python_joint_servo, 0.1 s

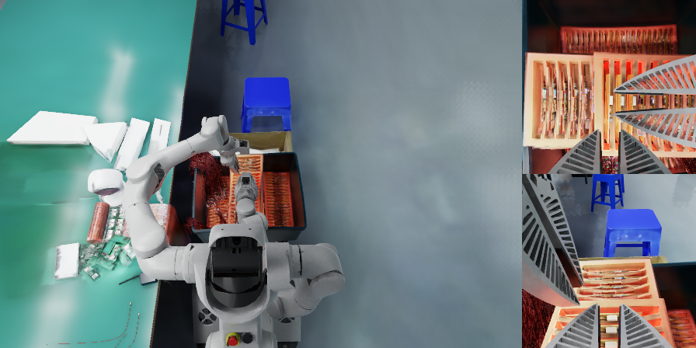R joints -72 14 -32 -127 -6 -56 -29, 496 -4 -67, 80 1 -60, 0 -100 -1, 21. L joints -21 31 79 -92 -2 58 -76, 520 40 -45, -3 -19 -98, -100 1 2, 19. Camera -178 -40 1203, 48 -2 -88, -2 -100 2
right.servo_j([-1.261, 0.246, -0.563, -2.221, -0.113, -0.984, -0.505])
right.gripper.move(0.021)
left.servo_j([-0.366, 0.537, 1.385, -1.607, -0.043, 1.008, -1.326])
left.gripper.move(0.019)

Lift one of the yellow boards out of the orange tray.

right.servo_j([-1.251, 0.236, -0.563, -2.223, -0.087, -0.986, -0.525])
right.gripper.move(0.023)
left.servo_j([-0.375, 0.533, 1.389, -1.602, -0.042, 1.004, -1.332])
left.gripper.move(0.020)
